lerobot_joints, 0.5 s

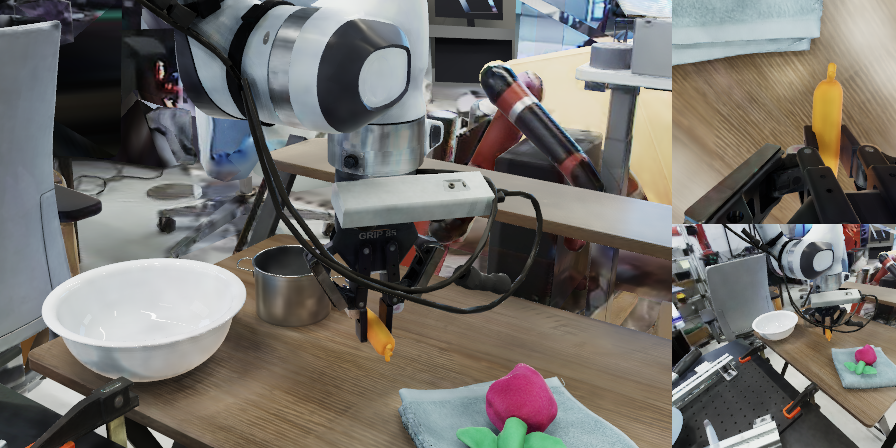R joints 4 33 -1 -120 1 154 -49, 577 34 69, 0 1 -100, -79 62 0, 20. Camera -37 -376 459, 75 56 -36, 60 -80 0
{"j1.pos": 3.9, "j2.pos": 32.7, "j3.pos": -0.7, "j4.pos": -120.3, "j5.pos": 0.6, "j6.pos": 154.4, "j7.pos": -49.0, "grip.pos": 23}

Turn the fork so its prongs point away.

{"j1.pos": 12.3, "j2.pos": 25.8, "j3.pos": -6.1, "j4.pos": -130.7, "j5.pos": 6.0, "j6.pos": 157.1, "j7.pos": -23.5, "grip.pos": 0}
